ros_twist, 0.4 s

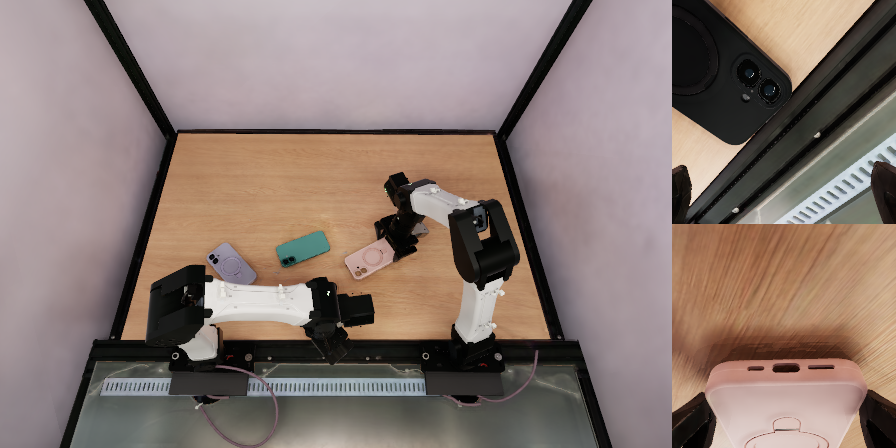R 294 -146 23, -12 21 -97, -87 -49 0, 76. L 38 36 74, -1 3 -100, -76 -65 -1, 93. Camera -162 10 962, 49 -1 -87, 0 -100 1

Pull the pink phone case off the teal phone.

right_twist: {linear: {x: -0.001, y: -0.001, z: 0.000}, angular: {x: 0.00, y: -0.02, z: 0.00}}
right_gripper: {position: 0.035}
left_twist: {linear: {x: 0.000, y: -0.001, z: 0.001}, angular: {x: 0.00, y: 0.00, z: 0.00}}
left_gripper: {position: 0.093}
